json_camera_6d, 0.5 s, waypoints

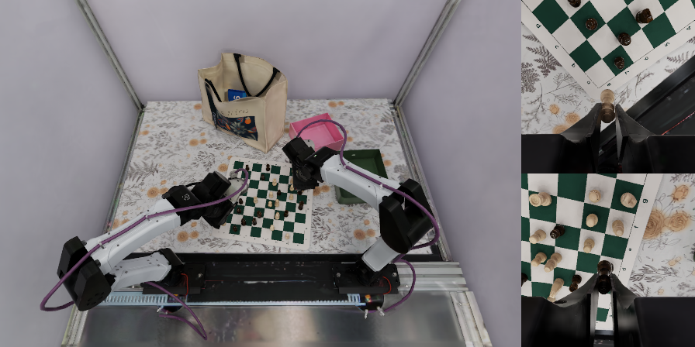R 137 43 968, -2 12 99, 100 -5 2, 13. L -121 142 903, 33 19 92, 70 60 -37, 15. Camera 964, -2 -50 -86
{"right": {"position": [0.137, 0.043, 0.968], "rotation": [-0.057, -0.992, 0.115, 0.998, -0.055, 0.023], "gripper": 0.013}, "left": {"position": [-0.121, 0.142, 0.903], "rotation": [0.626, -0.777, -0.070, 0.705, 0.602, -0.375], "gripper": 0.015}}

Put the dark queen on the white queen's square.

{"right": {"position": [0.146, 0.057, 1.000], "rotation": [-0.004, -0.997, 0.078, 1.000, -0.005, -0.014], "gripper": 0.007}, "left": {"position": [-0.121, 0.142, 0.903], "rotation": [0.626, -0.777, -0.072, 0.705, 0.602, -0.375], "gripper": 0.000}}
